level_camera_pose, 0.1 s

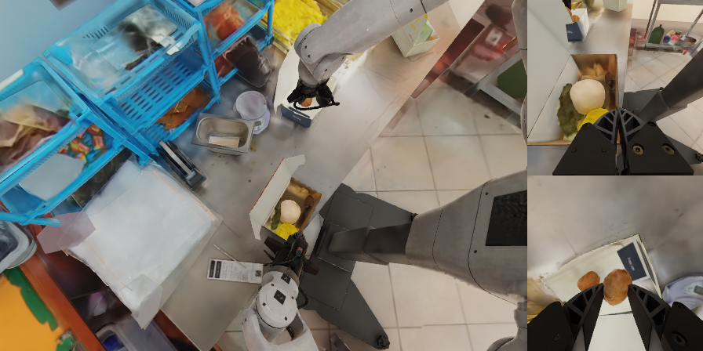R 139 682 468, 7 98 20, -82 17 -54, 30. L 108 710 33, 37 70 61, 86 0 -51, 3. Camera 770, 1 96 28, 100 -1 0
R535670367507598520418517446030 L527677258537570561586500449003

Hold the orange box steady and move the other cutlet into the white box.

R535673367506597522418517445026 L527677258537570561586500449000
